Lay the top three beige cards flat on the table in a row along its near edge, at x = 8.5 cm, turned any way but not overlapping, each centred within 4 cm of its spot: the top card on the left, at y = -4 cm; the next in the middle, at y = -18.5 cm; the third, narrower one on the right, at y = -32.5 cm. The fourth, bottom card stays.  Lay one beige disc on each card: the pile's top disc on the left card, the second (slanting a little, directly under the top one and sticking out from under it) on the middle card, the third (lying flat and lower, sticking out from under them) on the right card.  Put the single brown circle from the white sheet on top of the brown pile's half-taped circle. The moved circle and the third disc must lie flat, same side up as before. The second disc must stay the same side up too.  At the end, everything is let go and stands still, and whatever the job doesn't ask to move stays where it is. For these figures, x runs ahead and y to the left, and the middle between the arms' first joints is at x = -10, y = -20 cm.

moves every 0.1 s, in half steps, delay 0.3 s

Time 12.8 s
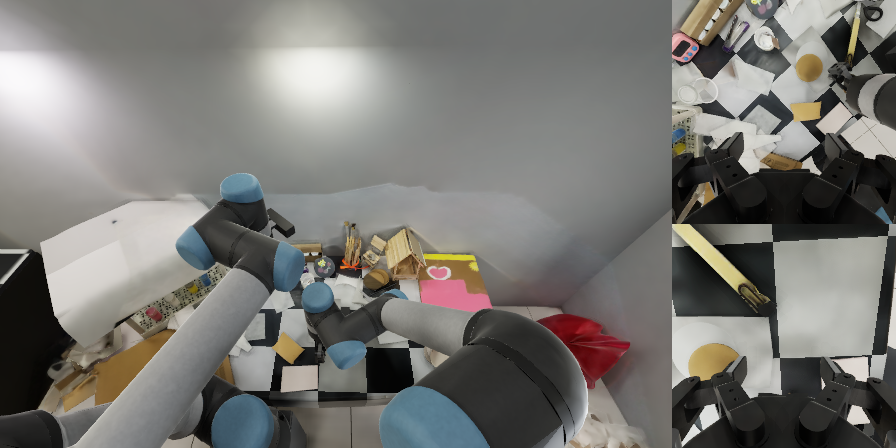C547 R495727345500600500491500400078 L455665362500600496572497431085

R664498568498526500500
R671498555500526500500
R676498538500526500500
R679500520500528500500
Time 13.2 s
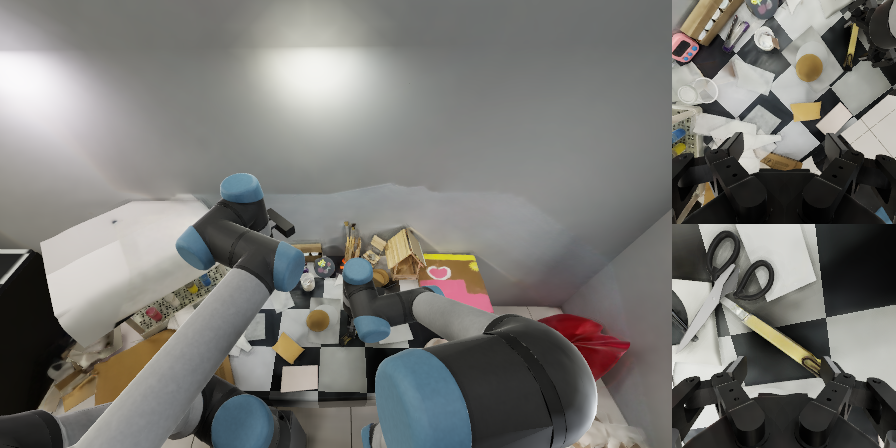C547 R522726361500600500475500403078 L455665362500600496572497431085

R678500506500528500500
R673502490500526500500
R664500474500526500500
R654500462500526500500
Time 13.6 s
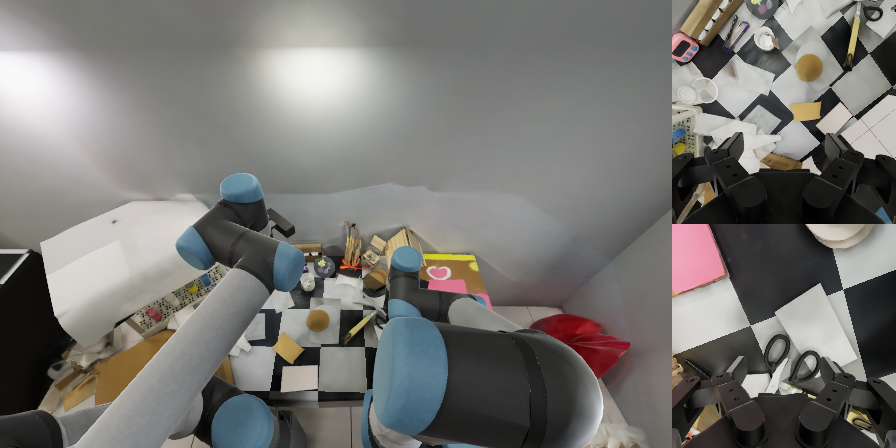C547 R554726366500600500459500409078 L455665362500600496572497431085

R644502452498524500500
R631504444498522502500
R616504439500522502500
R600502436500520500500
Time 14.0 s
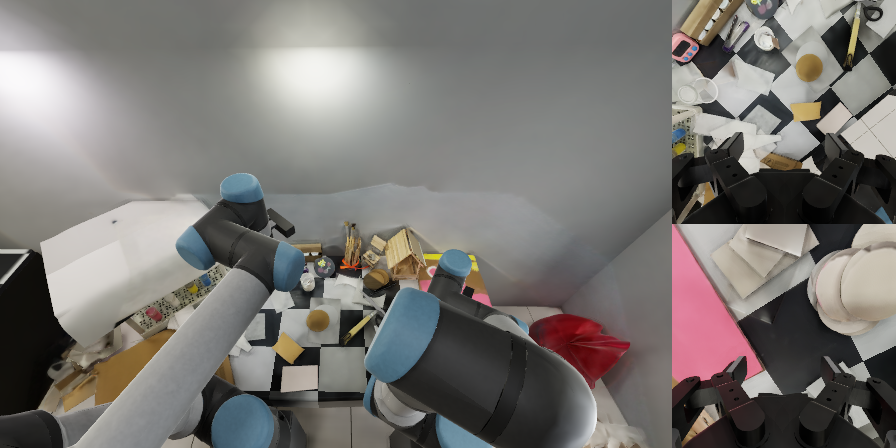C547 R583725361500600500444501417078 L455665362500600496572497431085

R585502437500518500500
R572502443500516500500
R559504448500514502500
R543504457500510500500
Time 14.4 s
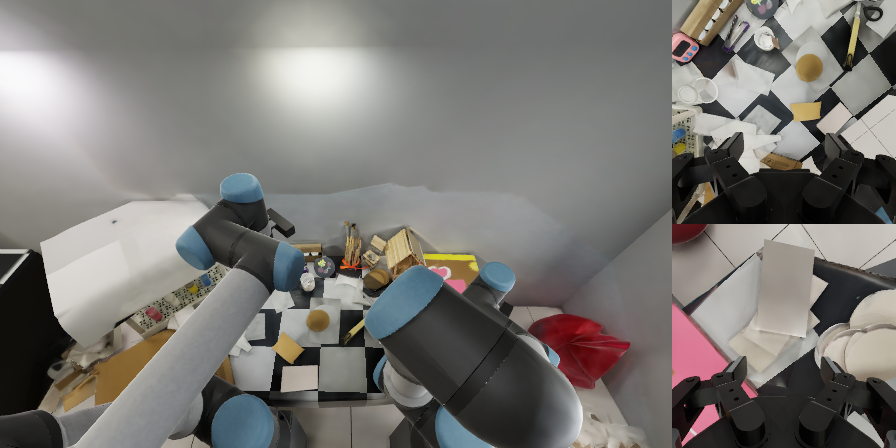C547 R603725350501600500434500425078 L455665362500600496572497431085

R529504467500508500500
R516502479
R506502489
R499502496
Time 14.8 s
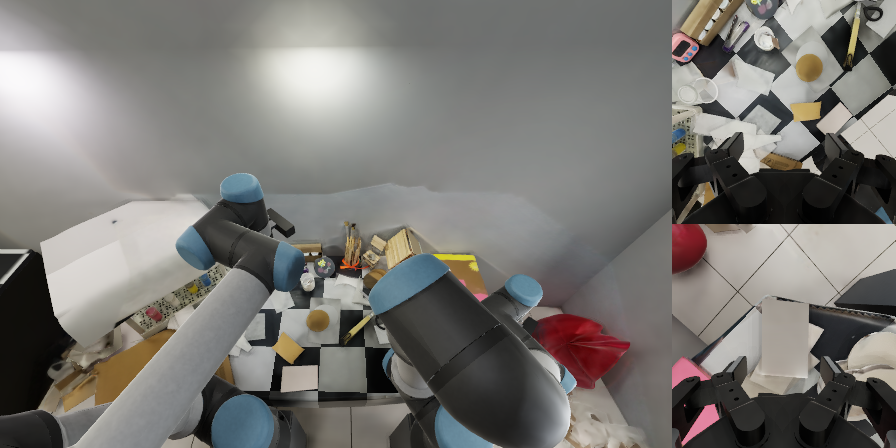C547 R612726342501600500429501430078 L455665362500600496572497431085

R496504499
R496504499
hold
hold
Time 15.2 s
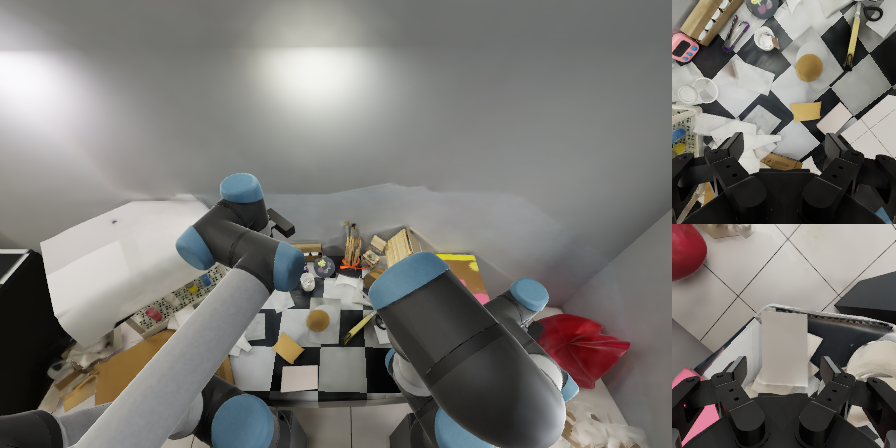C547 R613726341501600500428501431078 L455665362500600496572497431085

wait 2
R502512498500500502493
R502522498500498502493
R502530498500498500494
R502530498
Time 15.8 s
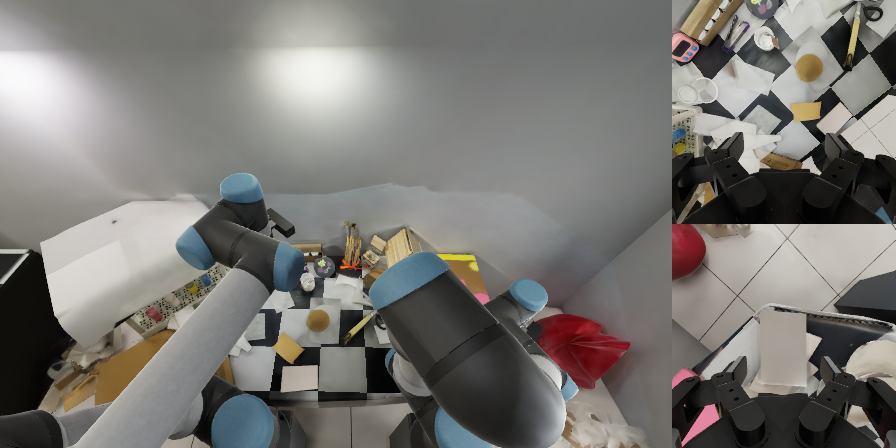C547 R613726341500600500428500431077 L455665362500600496572497431085

R502520498
R502516498
R500512500
R500514500
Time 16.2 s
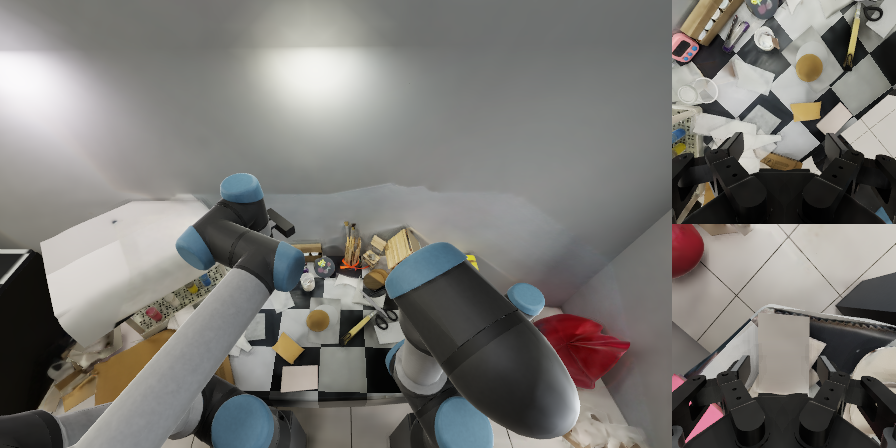C547 R614731341500600500429500430071 L455665362500600496572497431085

R500510500
R500508498
R500504498
hold
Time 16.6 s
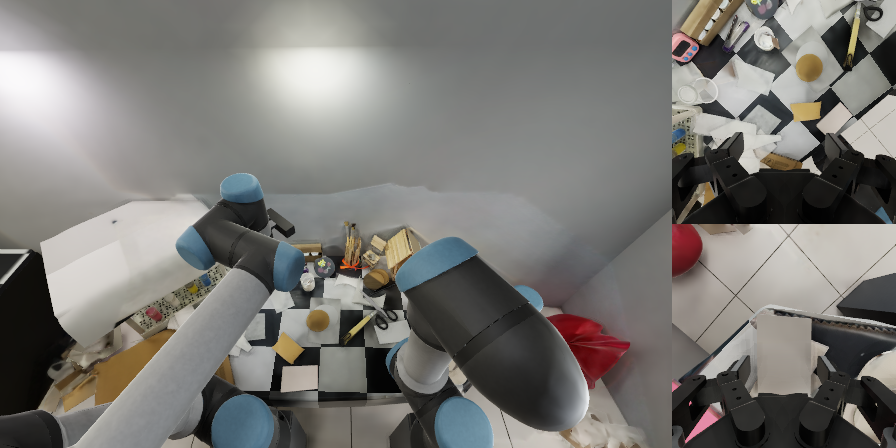C547 R614733341500600500429500430071 L455665362500600496572497431085

hold
hold
hold
R500500500500500500474
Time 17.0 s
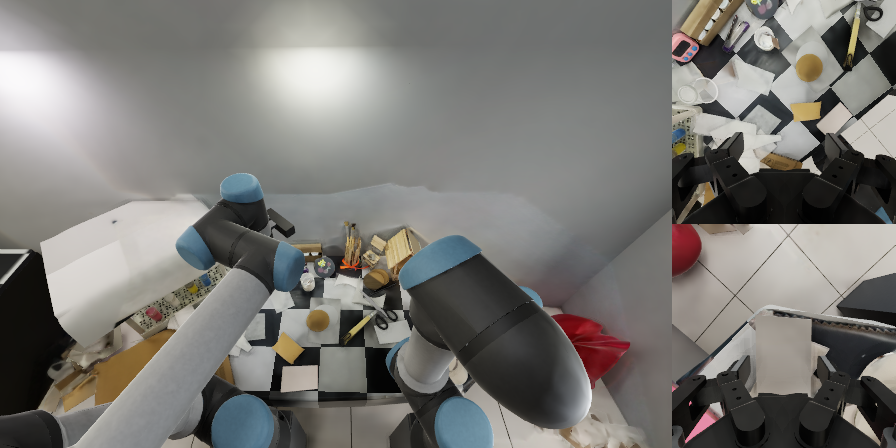C547 R614734341500600500429500430071 L455665362500600496572497431085

R500498500500500500474
R500498500500500500476
R500496500500500500489
R502494500500500500489
R502492500500500500489
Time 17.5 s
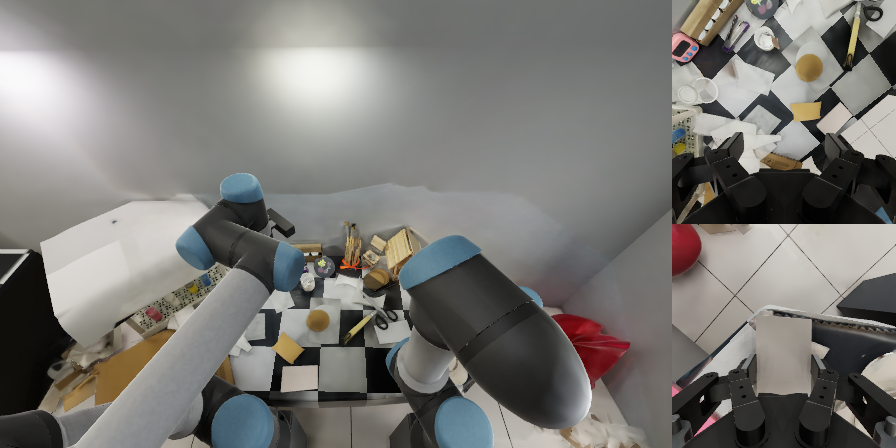C547 R614734341500600500429500430056 L455665362500600496572497431085

R502482500
R502472502
R502464502
R502464502
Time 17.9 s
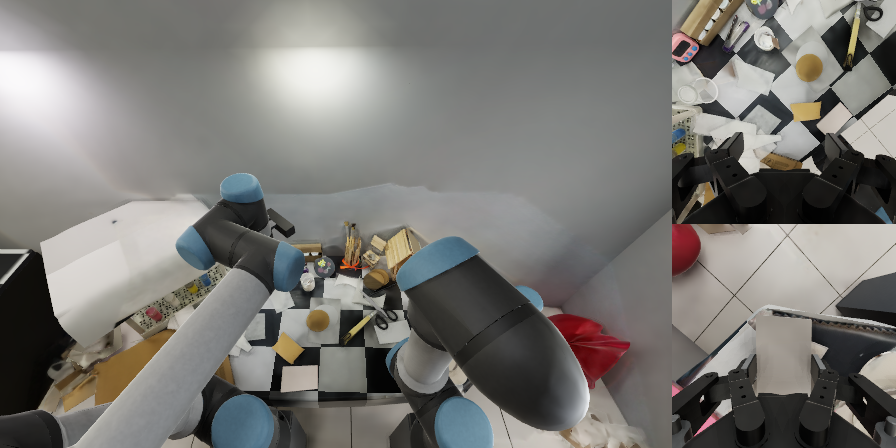C547 R613733340500600500429500430056 L455665362500600496572497431085

R502464500
R504470501
R504482501
R502492502
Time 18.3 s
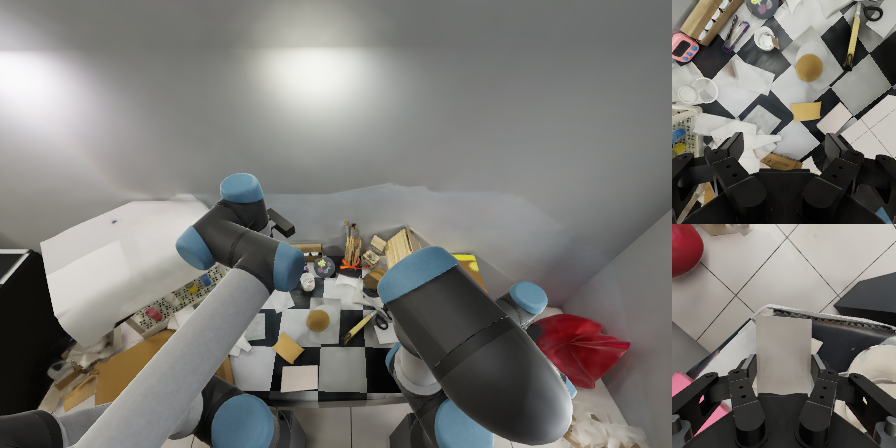C547 R613727341500600500429500430056 L455665362500600496572497431085

R502496502
R502496502
hold
hold
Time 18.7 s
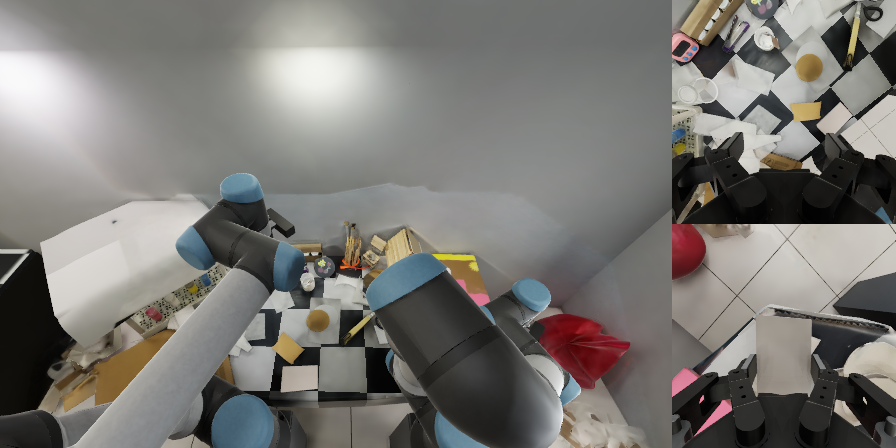C547 R614724341500600500429500430056 L455665362500600496572497431085

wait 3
R495500503
R484502511500496500490
R467502522500492500490
R447504535500488500490
R427506543500484500490
R405508547500480500490
R389508548498478500490
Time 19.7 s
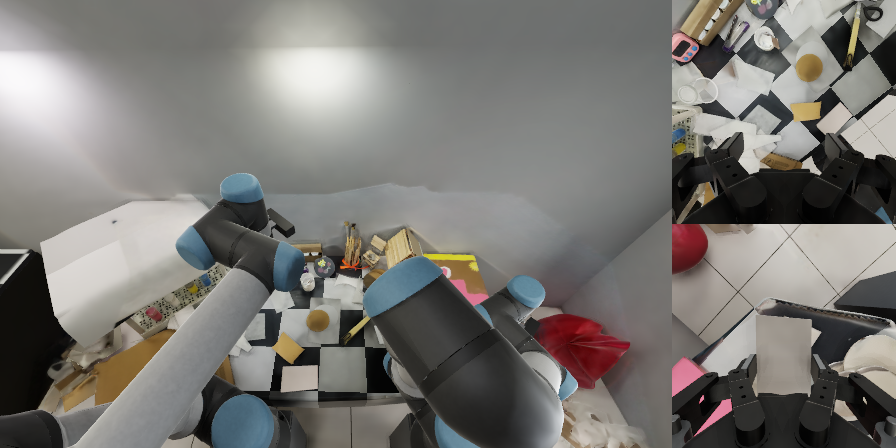C547 R609724344500600500432500427056 L455665362500600496572497431085

R372510543498476502490
R359510536498474502490
R348510526500472500490
R339510512500472500490
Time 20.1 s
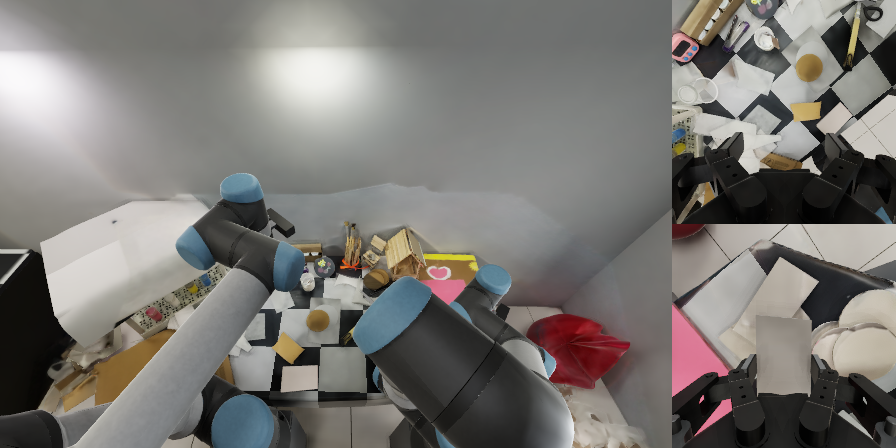C547 R590725353500600500442500419056 L455665362500600496572497431085

R336512495500470500490
R333512478500470502490
R336512464500470500490
R343510449500470500490
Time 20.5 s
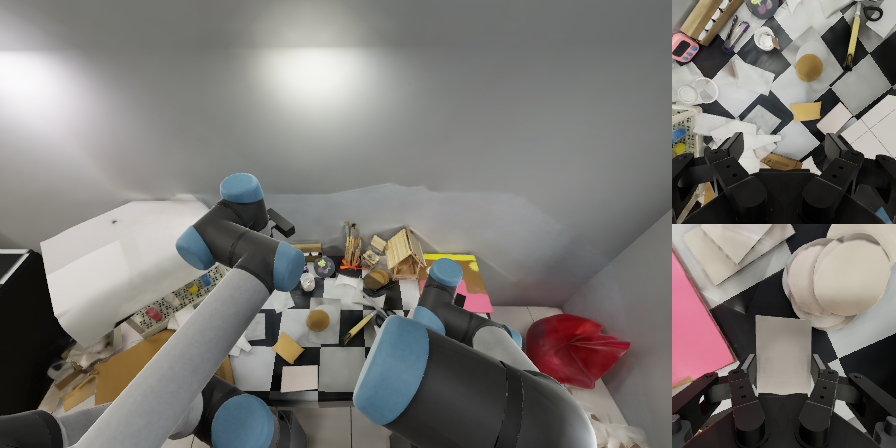C547 R562726357500600500457500410056 L455665362500600496572497431085

R355510438498470500490
R368510426498472500490
R381512420498474500490
R395510419500476500490
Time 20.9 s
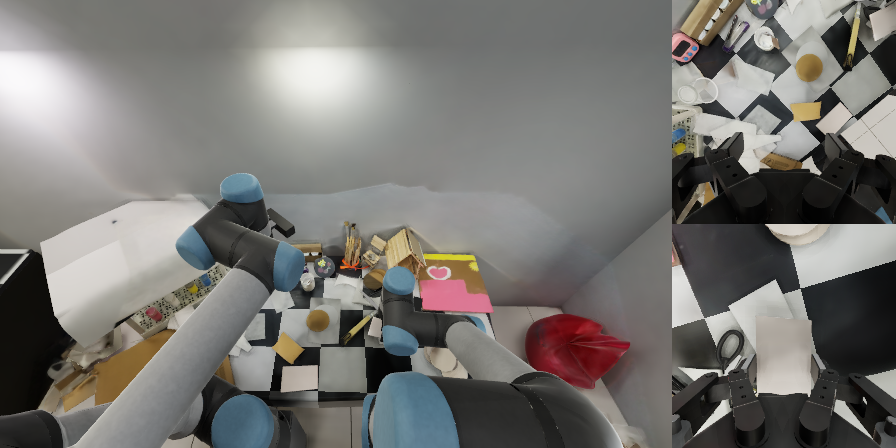C547 R533728349500600501476501403056 L455665362500600496572497431085

R413510420500480500490
R430508428500482500490
R447508437498486500490
R464506452498488500490
